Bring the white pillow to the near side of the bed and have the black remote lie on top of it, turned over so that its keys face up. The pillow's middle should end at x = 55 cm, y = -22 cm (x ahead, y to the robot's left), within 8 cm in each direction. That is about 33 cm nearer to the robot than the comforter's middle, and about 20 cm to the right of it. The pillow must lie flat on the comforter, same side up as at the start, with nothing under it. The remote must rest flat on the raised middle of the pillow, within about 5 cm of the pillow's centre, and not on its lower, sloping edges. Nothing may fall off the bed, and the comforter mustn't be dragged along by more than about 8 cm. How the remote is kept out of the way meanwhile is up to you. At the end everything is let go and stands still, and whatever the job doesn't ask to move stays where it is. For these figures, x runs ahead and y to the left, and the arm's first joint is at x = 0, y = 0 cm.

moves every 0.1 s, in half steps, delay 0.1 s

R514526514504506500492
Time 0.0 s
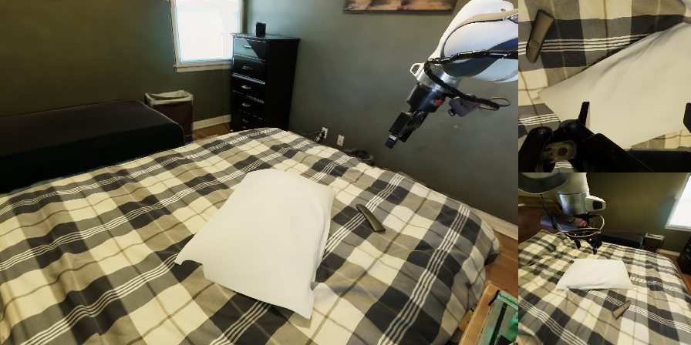C531 R597573414482597513424495435088e648483295

R531552528509514501492
R555594549513524501494
R573628563518532501500
R582648568519534503500
R583658570519536503500
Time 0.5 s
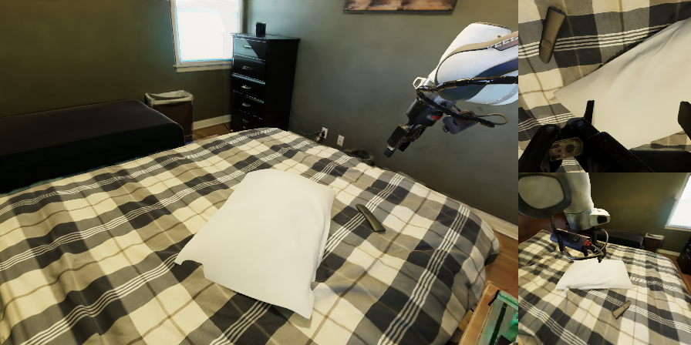C531 R606587422483596524417499444080e644483301

R577660568519534505500
R567650563517530504500
R553616550513520501500
R542592545512514497500
R536578539512512497500
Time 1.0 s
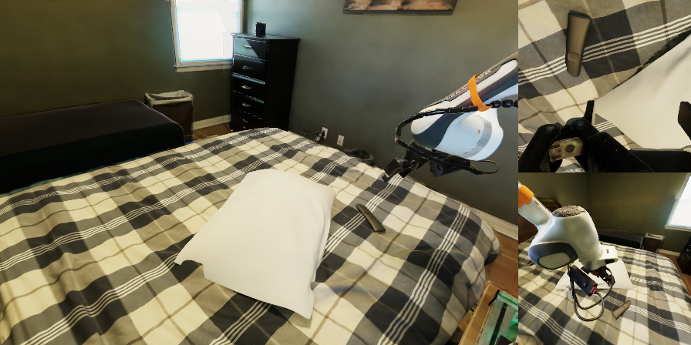C531 R617613431484592535408499461080e634484319

R534568547513510499500
R533576545511510500500
R538584549511510500500
R538590549510510498500
R544600553510512498500
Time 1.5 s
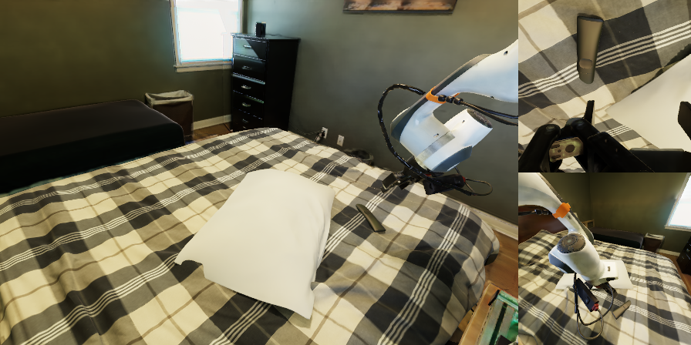C531 R622627435485590542405499469080e624491334

R536590552510510498500
R541612557511512500500
R543632562513512501500
R543652562513512501500
R547664561513510499500
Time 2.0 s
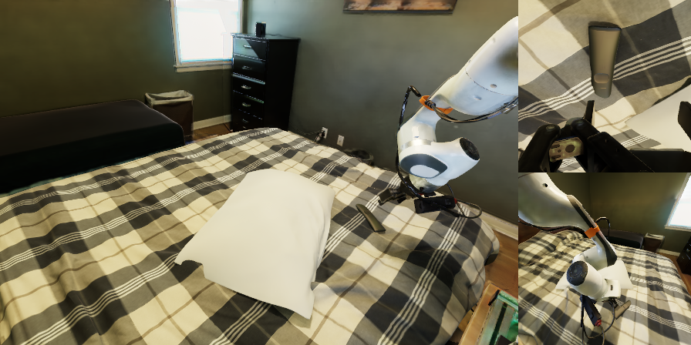C531 R628644440487587548403497477080e618501349

R534644547509506496500
R518620534504502494500
R508572525504498494500
R501532523504498494500
R502504521505498496500
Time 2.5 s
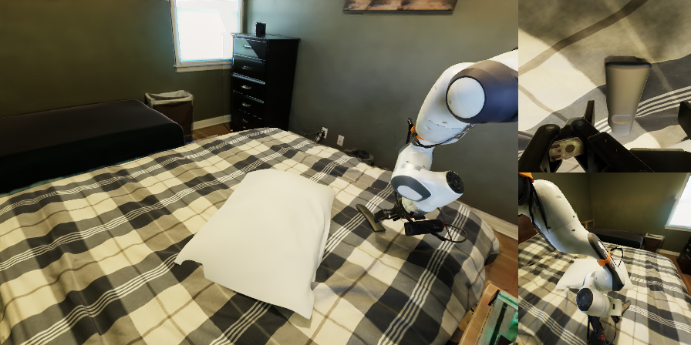C531 R632668444489586550402498481080e610519363

R503490518
R507488512
R508492510
R506494504
R501496502
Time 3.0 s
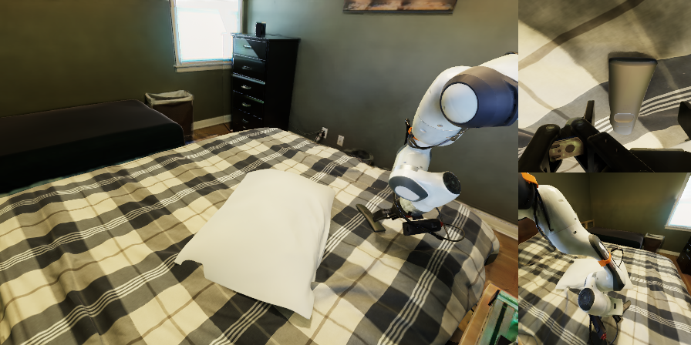C531 R633668447489585551402500480080e609520364

hold
R496498500
hold
hold
hold
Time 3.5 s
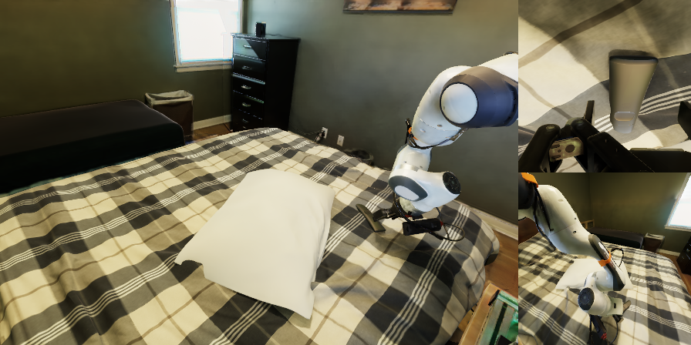C531 R633667447489585552402500480080e608522365

hold
R502524506
R503552512
R502574516
R504590520
R505586517
R505574517
R505550513
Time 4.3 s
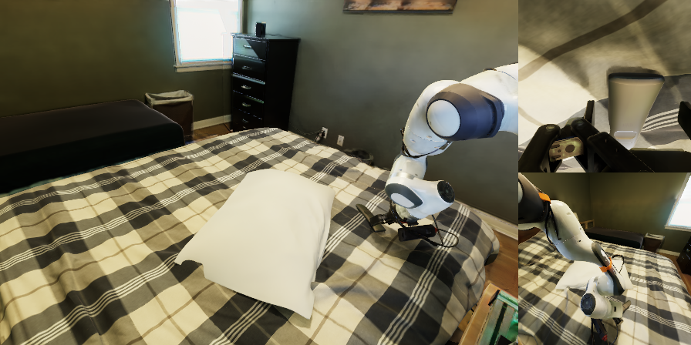C531 R632678449489585552402499480080e607528368

R505530511
R504518509
R503512507
R503510503
R504510500
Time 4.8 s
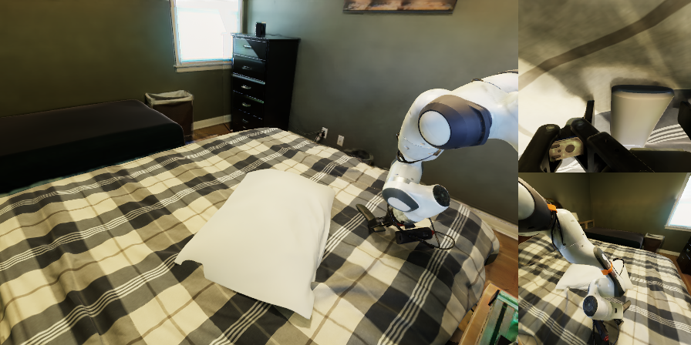C531 R632680450489585552402500479080e606532369

R504510498498500501460
R502508499498500501460
R500504500499500503460
R500500500501500502460
R502504495498500501460
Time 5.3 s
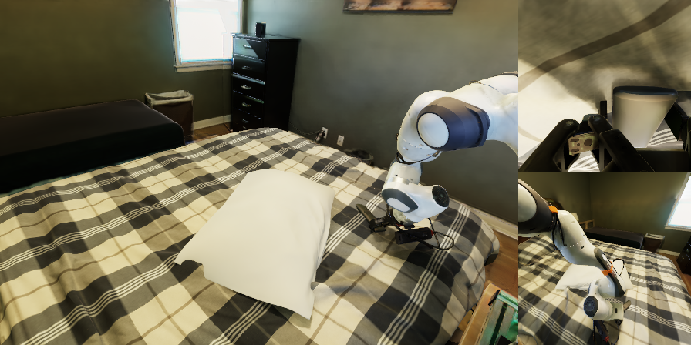C531 R633681451489584553402500479049e605533370

R503508490498500501460
R501508491498500501460
R501506491498500501460
R501506491
R501506491
R501506491
R501506491
R501506491
R501506491
R501506491
R501506491
R501506491
R501480491
R501454491
R494410490496504506490
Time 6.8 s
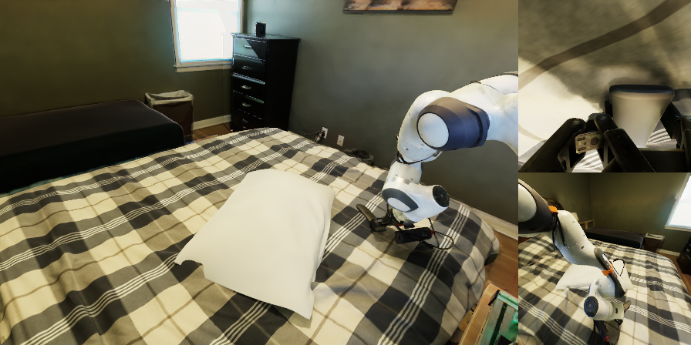C531 R633681451489584552402500480049e607531369

R484368492495506513490
R455328497490518532490
R425302502488528550490
R402296503483536563490
R424332499490528549490
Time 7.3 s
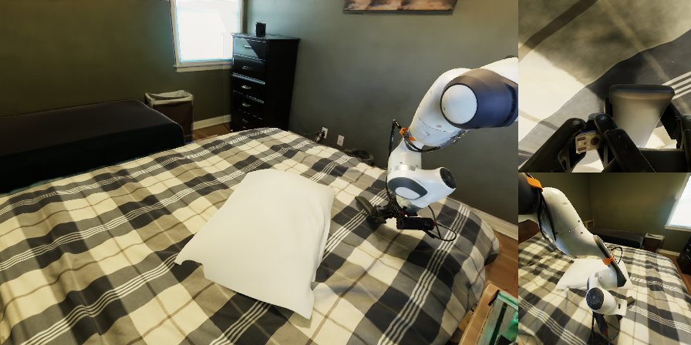C531 R625663451478586546403479493049e613519364

R419338492485532554490
R401348486477534559490
R375344486469536567490
R357340487464538571490
R350338488462538570490
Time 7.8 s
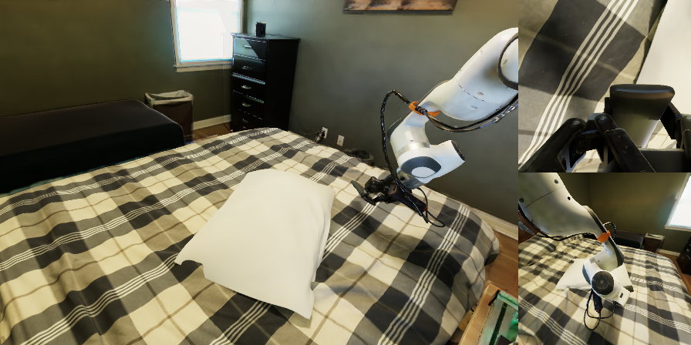C531 R607642451456581539418446520049e622504354

R345348486456538568490
R343358486451536565490
R339374488446534563490
R335384492443532562490
R329400499439528557490
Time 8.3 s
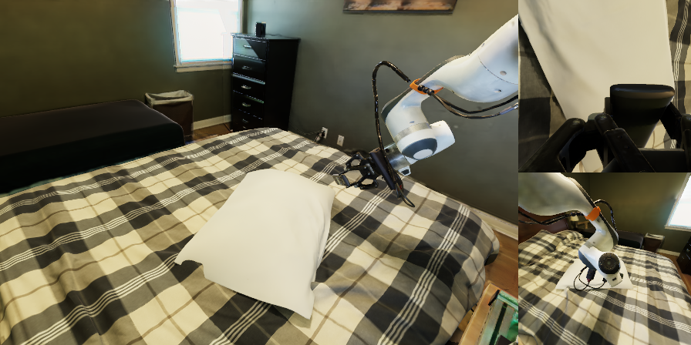C531 R578622448432568528455431557049e623498347

R325412505438526555490
R320430509435524553490
R316444515432522551490
R311464519431520548490
R309478524430518546490
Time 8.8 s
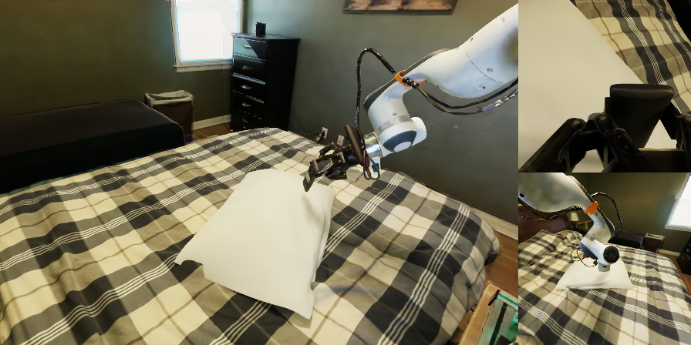C531 R549613445417553514483450585049e619500349

R308494527429514544490
R304502528429512544490
R331502530440510538490
R358498532450508531490
R408486533470506521490
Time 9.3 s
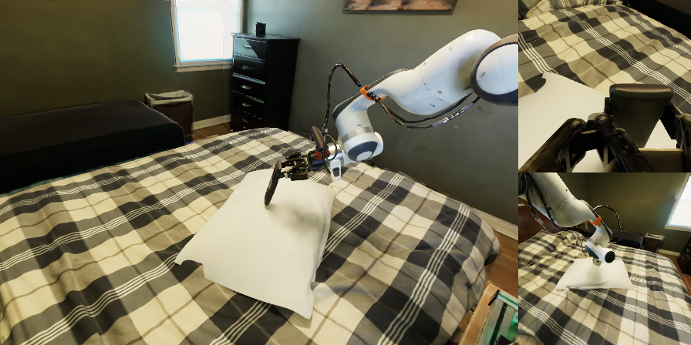C531 R517616443406535501497490599049e612514360

R445474534485506515490
R469464530494504511490
R480460525499504509490
R484458519500502506490
R485460517500502506490
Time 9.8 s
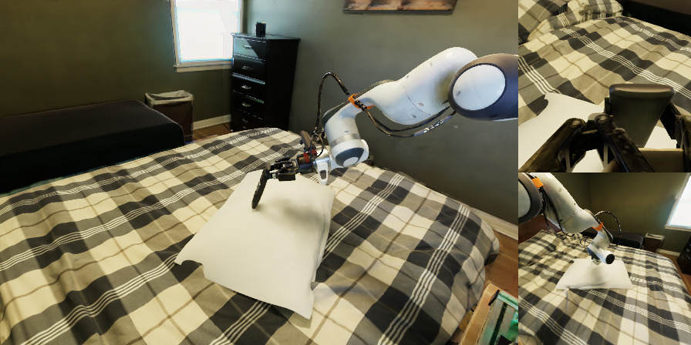C531 R510618446405530499499501600049e609521365

R488468513
R492480506
R496490500
R498498496
R500500496
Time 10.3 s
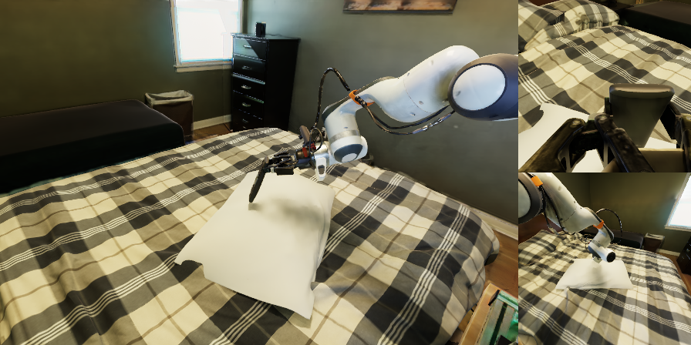C531 R508614448404527500500500600049e609521365

R502500495
R503500497
R503500497
R503500497
R503500497
R503500497
R503500497
R503500497
R503516497
R504532498
R504558500
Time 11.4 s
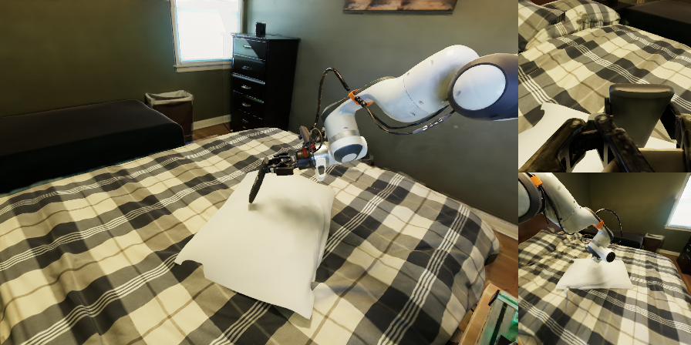C531 R508614448404528500500501600049e608521365

R505578502
R524584505
R542580507
R563574511
R582582510
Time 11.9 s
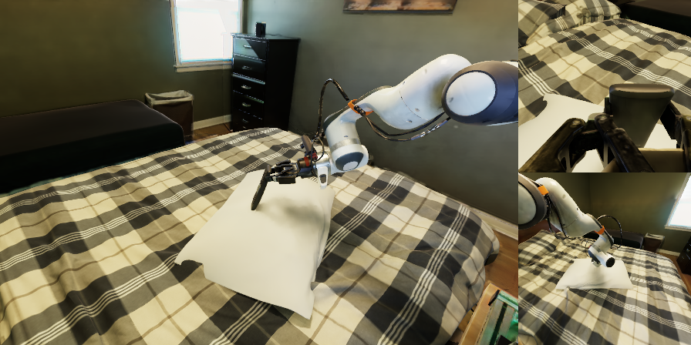C531 R511622447404527499500503600049e609524367

R594598507506500498490
R595608504506498498490
R582616499506498498490
R568620498506496498490
R549616497506494498490
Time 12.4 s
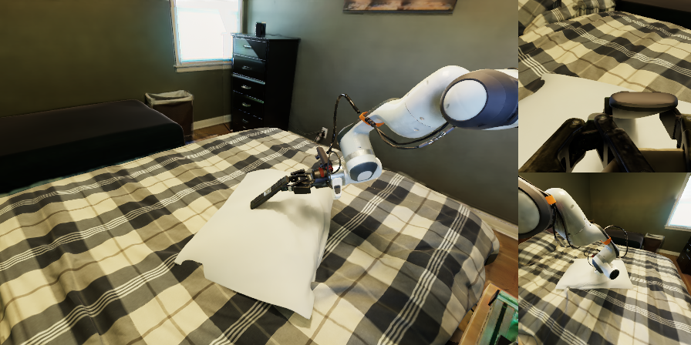C531 R528636448404527502503503600050e614529371

R533610497506494498490
R517594499506492500490
R507582501506492500490
R502564504506492498490
R500552504507494497490
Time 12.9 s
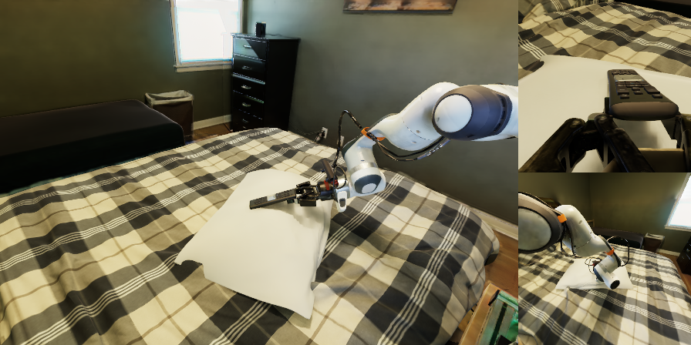C531 R533646447404527502503503600049e615535374

R500540504507494497490
R499534503507494497490
R499534503506494498526
R499532503506494498526
R501532502506494498526
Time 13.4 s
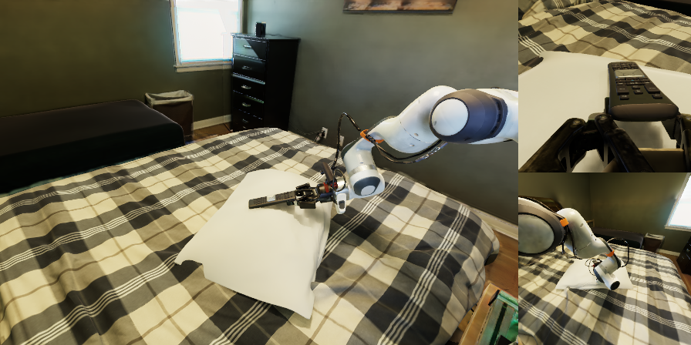C531 R533649447404527501502502600055e615538375

R500524504504496498520
R500510504502498499511
R498498505
R497490503
R498488501
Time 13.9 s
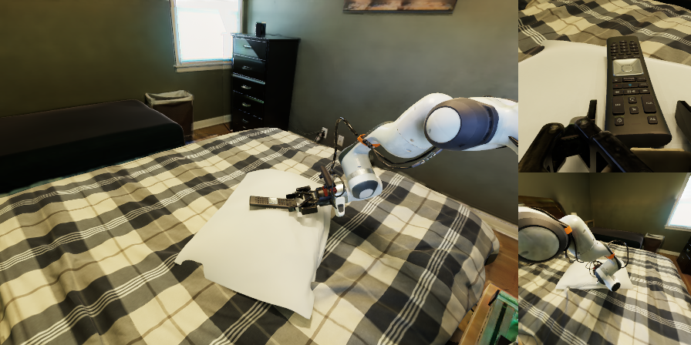C531 R533653448404528500499500600075e615541376

R499492498
R502494495
R502496495
R502496495
R502496495
R502496495
R502496495
R522482495498502501507
R539468495498502501507
